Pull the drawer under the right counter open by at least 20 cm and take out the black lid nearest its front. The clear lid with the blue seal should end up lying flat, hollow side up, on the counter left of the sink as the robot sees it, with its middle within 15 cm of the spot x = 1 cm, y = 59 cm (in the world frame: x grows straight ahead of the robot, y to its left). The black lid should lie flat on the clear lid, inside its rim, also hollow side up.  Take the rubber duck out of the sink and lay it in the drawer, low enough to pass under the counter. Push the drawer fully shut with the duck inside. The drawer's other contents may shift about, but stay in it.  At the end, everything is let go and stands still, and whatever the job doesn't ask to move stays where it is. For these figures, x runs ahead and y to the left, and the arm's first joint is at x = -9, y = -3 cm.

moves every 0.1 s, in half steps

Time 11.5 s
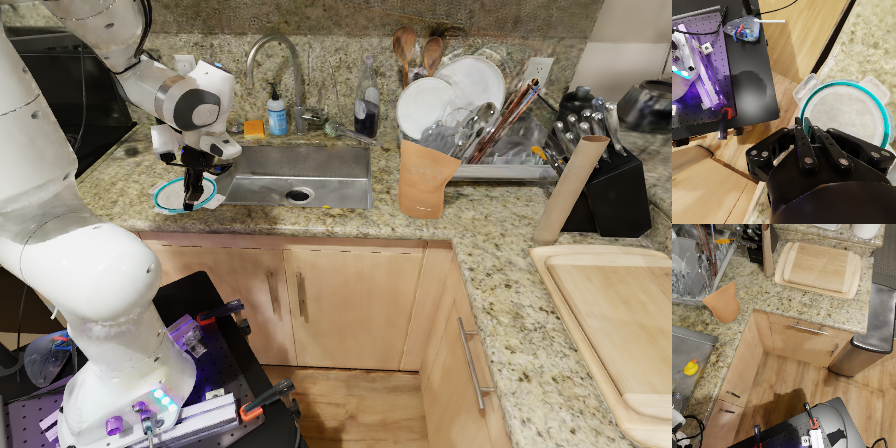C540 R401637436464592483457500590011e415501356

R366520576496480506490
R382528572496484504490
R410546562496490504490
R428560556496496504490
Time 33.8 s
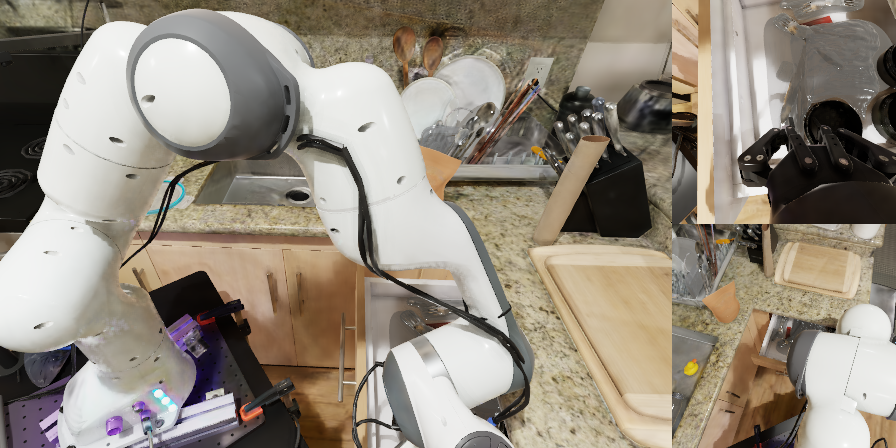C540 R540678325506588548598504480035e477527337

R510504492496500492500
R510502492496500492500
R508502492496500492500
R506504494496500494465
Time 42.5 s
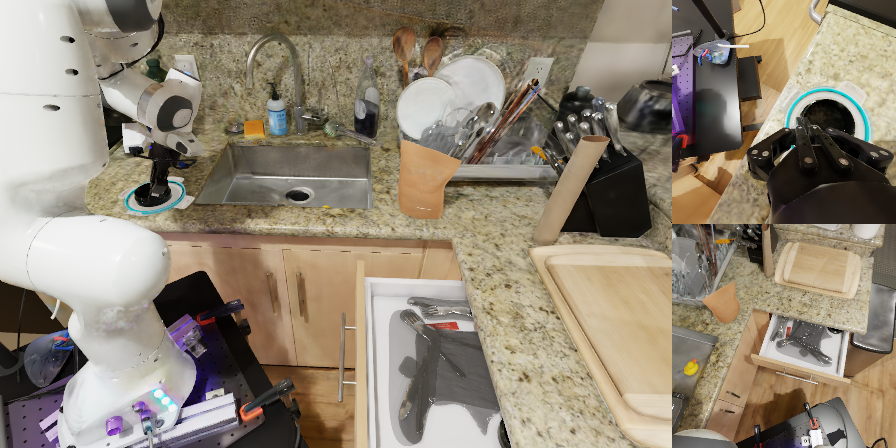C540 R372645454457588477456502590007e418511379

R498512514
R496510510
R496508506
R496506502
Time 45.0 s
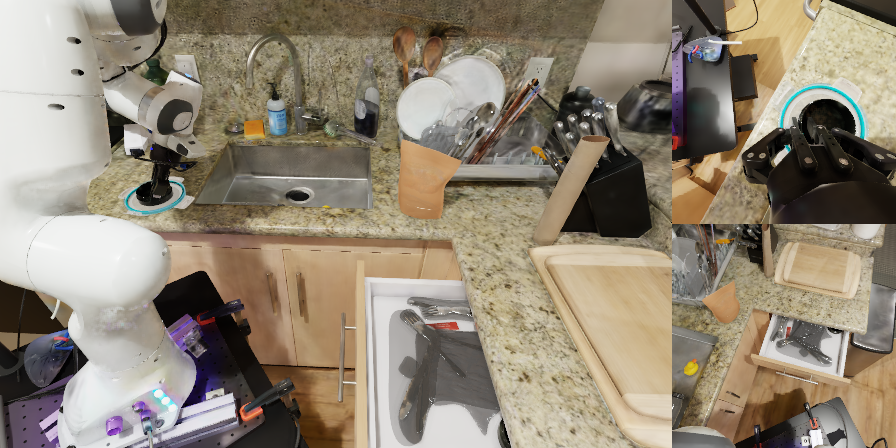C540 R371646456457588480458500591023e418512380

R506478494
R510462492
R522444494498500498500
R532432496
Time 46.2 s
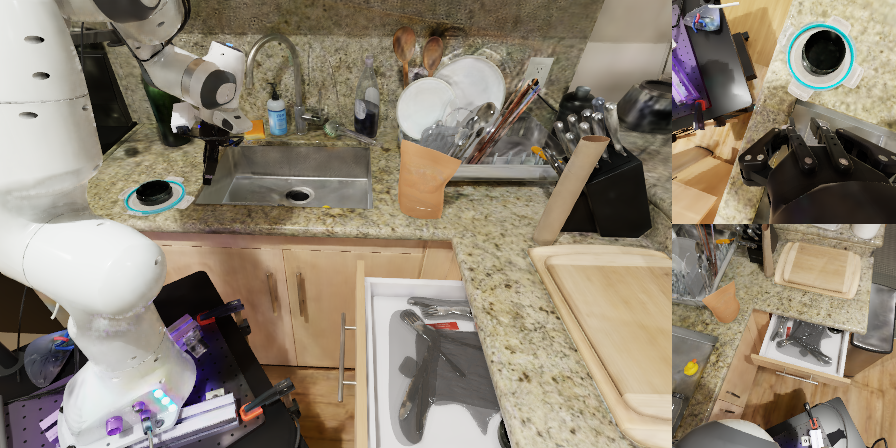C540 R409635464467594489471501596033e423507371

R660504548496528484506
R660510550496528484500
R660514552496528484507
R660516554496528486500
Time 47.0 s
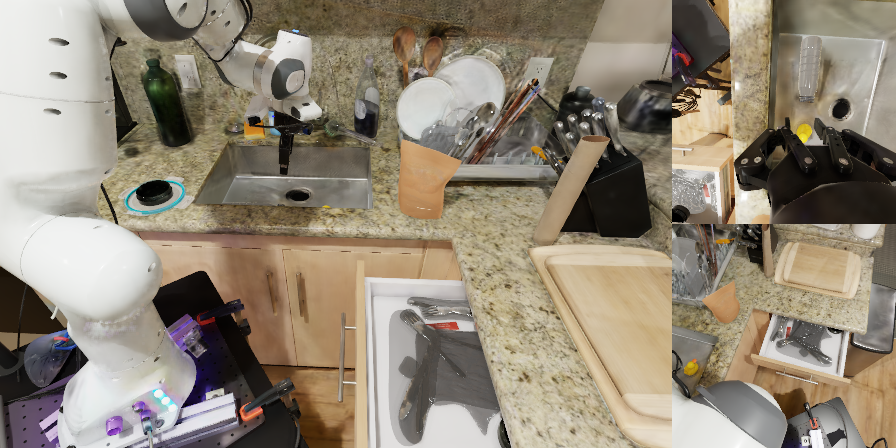C540 R464633477486599499500501600049e435513378

R650528556496526486506
R638534552496526486500
R610548546496524488500
R588558540496522488500
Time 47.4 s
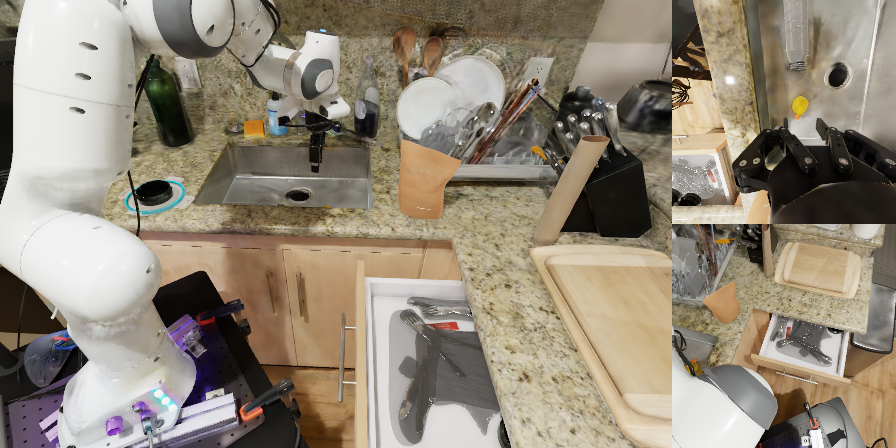C540 R485635482493600501512500599053e441520384

R554574532496518490500
R532584528498516490500
R516608526500514490500
R506626522500512490500
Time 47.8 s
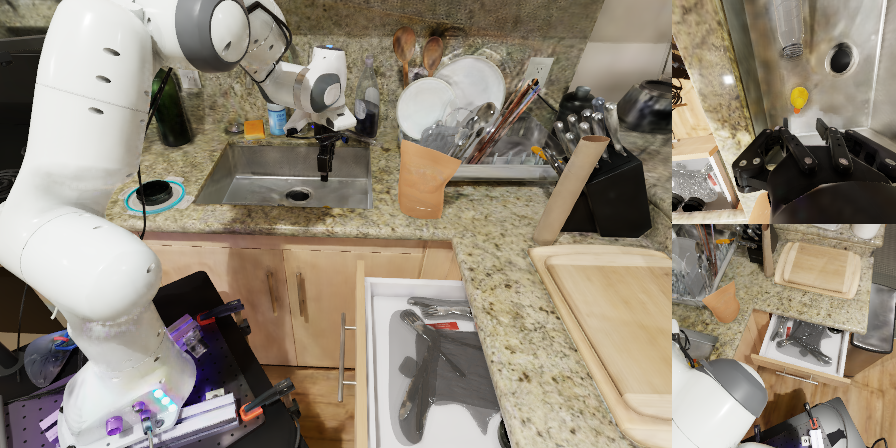C540 R491645483497600500519501598053e444525389

R502628518500508492500
R500624514500506494500
R502602512500504496500
R504578512
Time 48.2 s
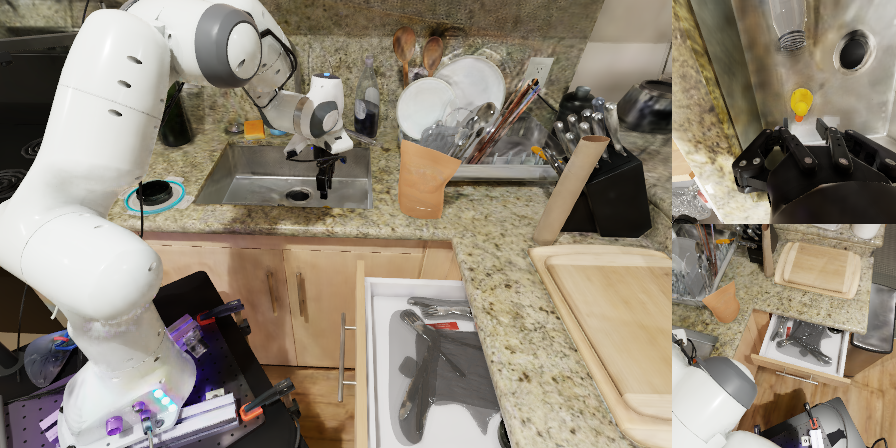C540 R490661484498600500521501598053e446532394

R506550512
R506530514
R504520514
R504516512
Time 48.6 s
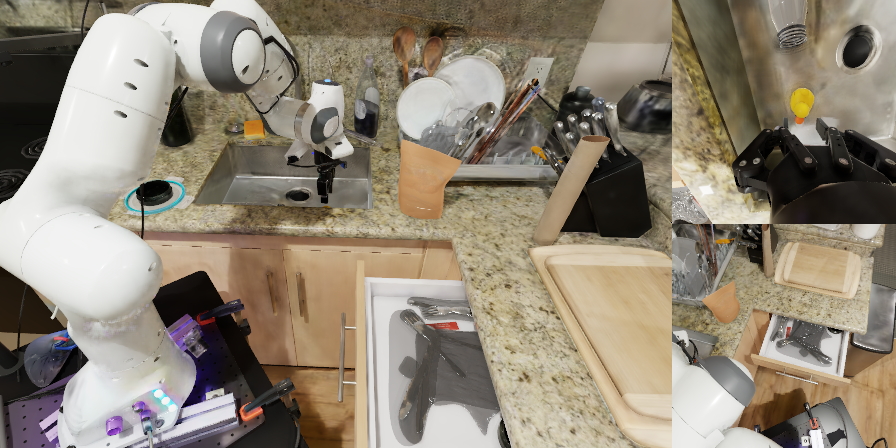C540 R491663484498600500521500598053e446534395

R502518510
R502520510
R502520508
R502516508
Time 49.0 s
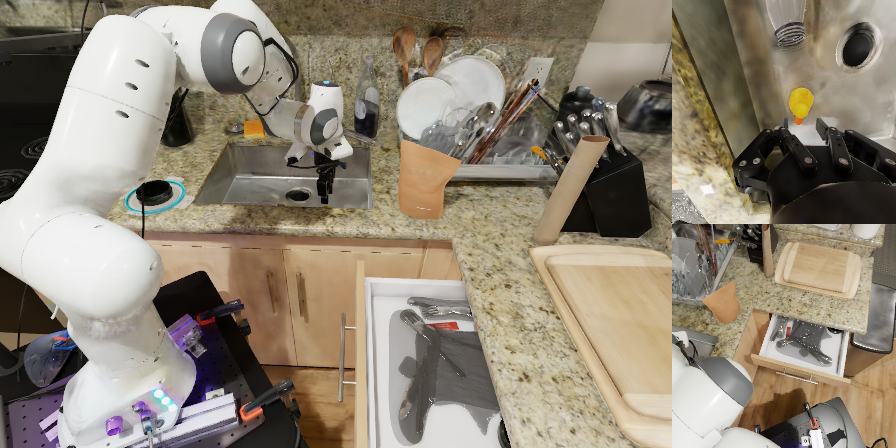C540 R491665485499600500522500598053e446535396

R502510506
R502502502
hold
R502496498
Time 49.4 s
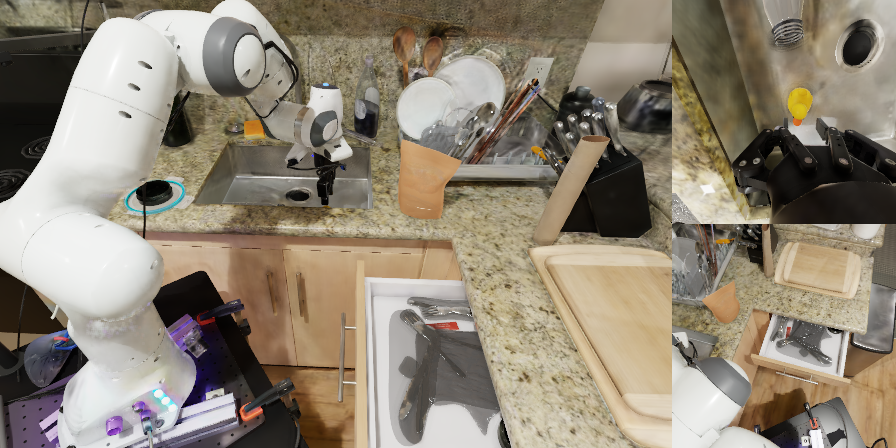C540 R491666486500600500522500598053e446536397

R500496498
R498496498
R498498496
R498498496
R498498496
R498498496
R498498496
R496518500
R494538504500502500500
R492564506
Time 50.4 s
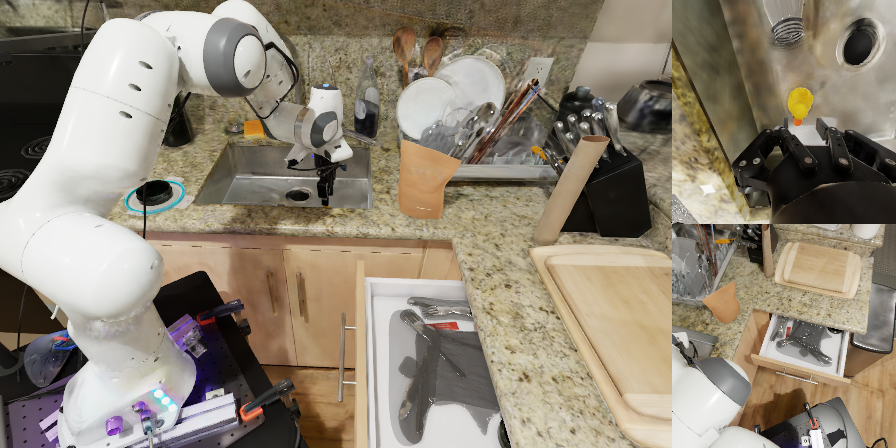C540 R491668486500600500522500597053e446537398

R492584510
R494584510
R498574512
R502548514
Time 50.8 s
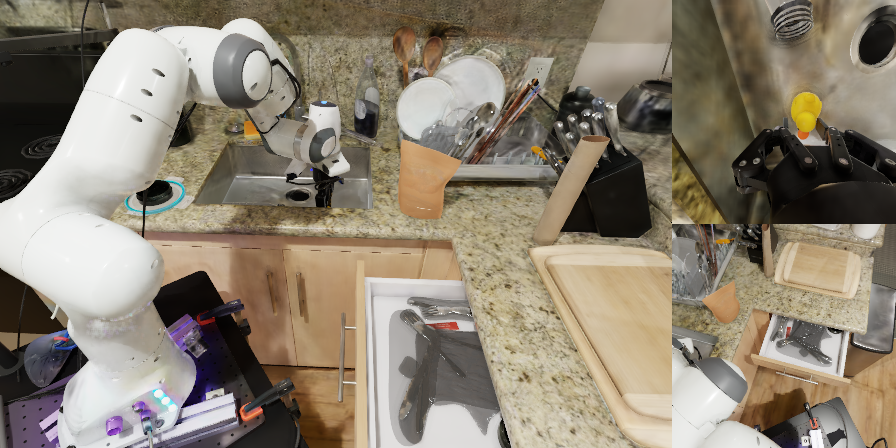C540 R489679485499600499523501597053e447542400

R506524516
R506510516
R504504514
R504504512
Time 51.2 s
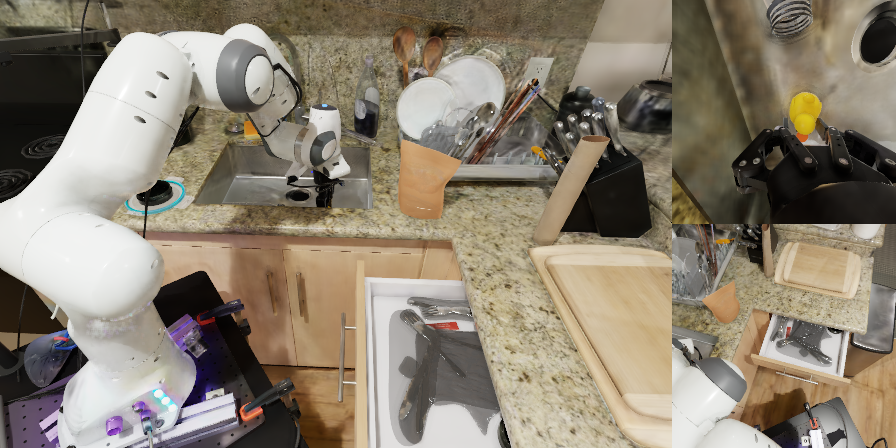C540 R490680486500600500523500597053e448544401

R502506510
R502508508500502500460
R500508506500502500460
R500506502500500500460
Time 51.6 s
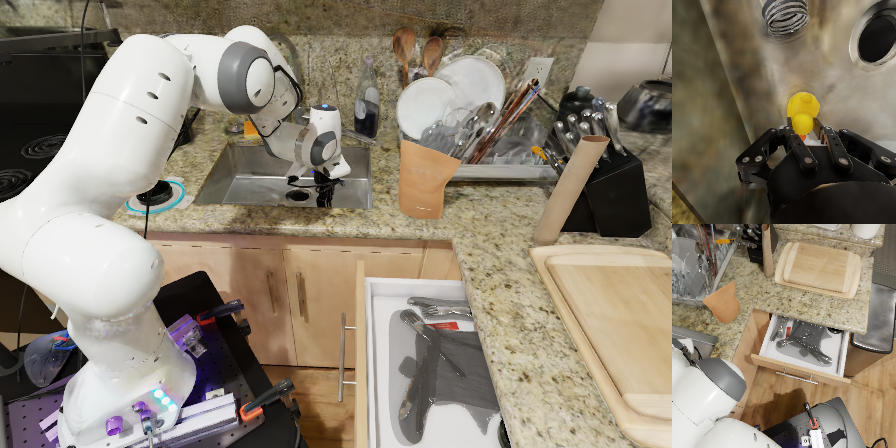C540 R490681487500600500523500597036e448545402

R500502502500500500460
R500500500498500500468
R498500498498500500476
R498500498498500500476
R498500498498500500476
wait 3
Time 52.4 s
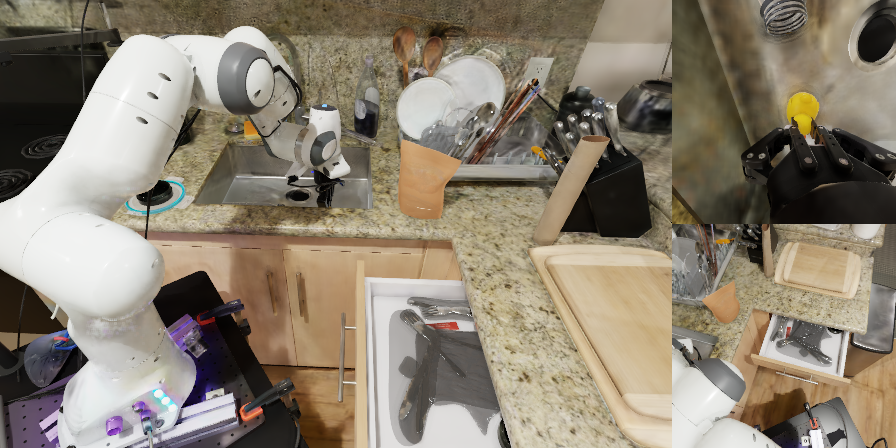C540 R490681487500600500523500597025e447545402

hold
hold
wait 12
R500484498
R500466498
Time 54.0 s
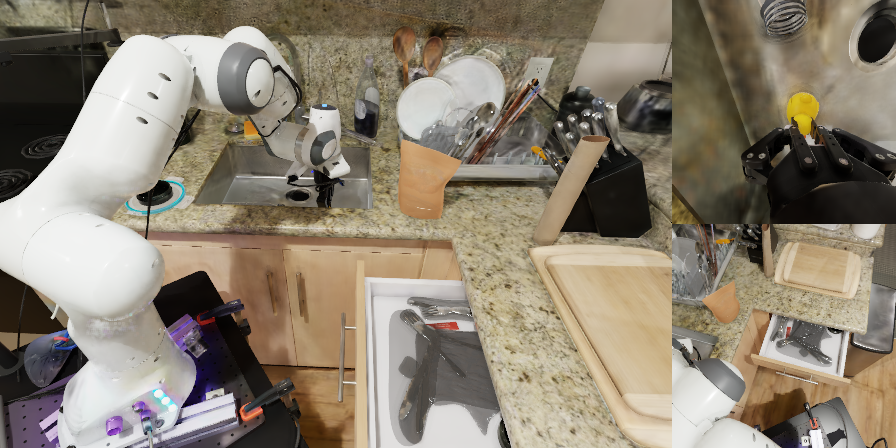C540 R490680487500600499523501597024e447545402

R500428498
R502390500
R502340500
R502306498
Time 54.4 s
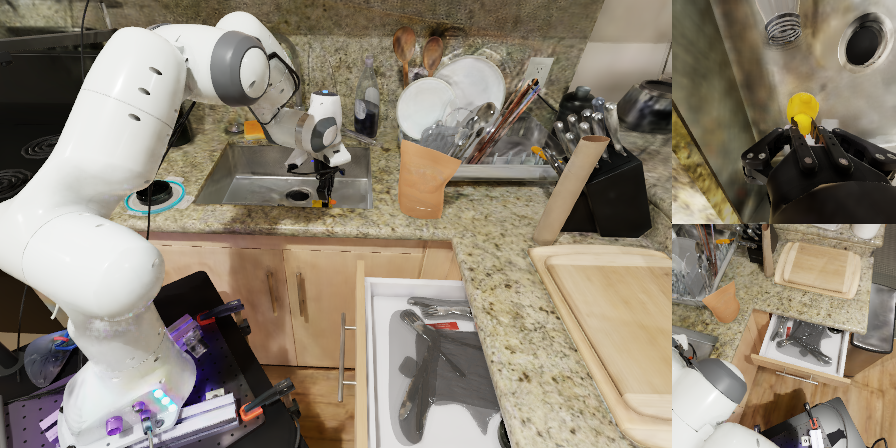C540 R490669488499600498523502597024e446539399

R500296490
R498302482
R504332462
R510362446504498500490
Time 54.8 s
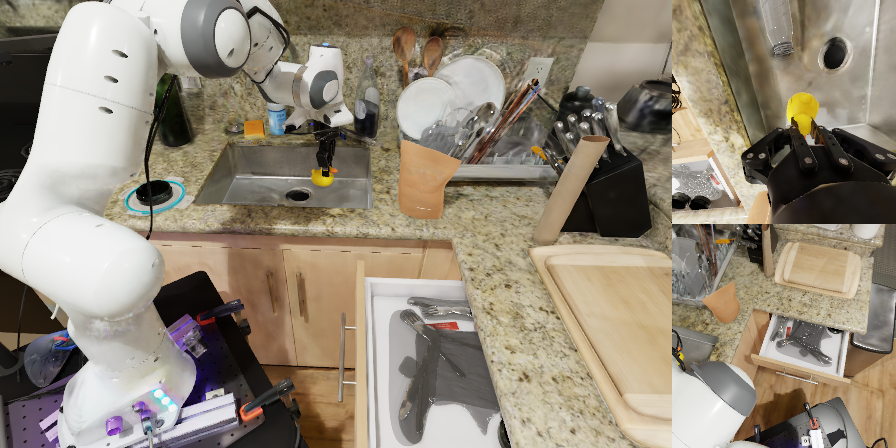C540 R491644489500600498524502597024e443528392

R524400416
R536426396504494500490
R552454362504490500490
R560470340504486500490
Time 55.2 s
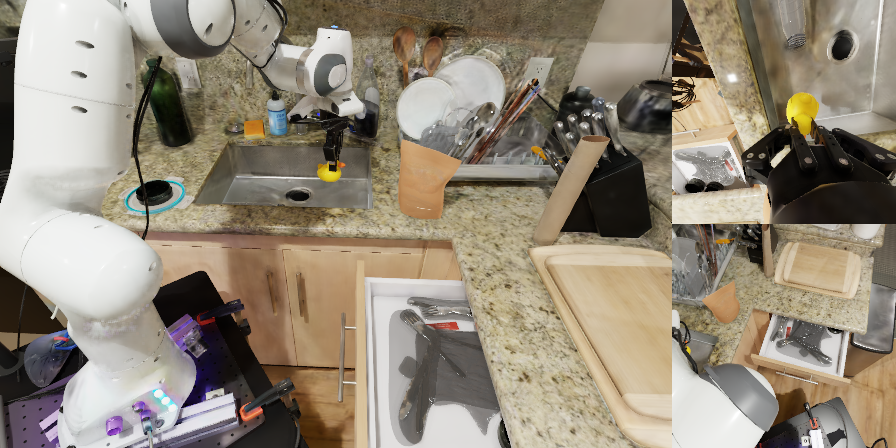C540 R498632474499600497524503597024e441518382

R564480324506484500490
R566484322508484500490
R566486324510484498490
R564486328512486498490
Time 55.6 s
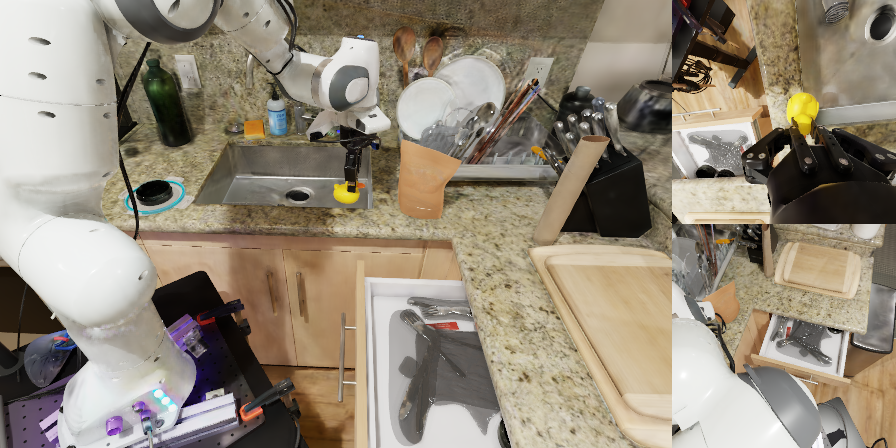C540 R510632447498600494519506598024e442512371

R562486332512486496490
R562486334512486496490
R562486336512484496490
R564486338512484496490
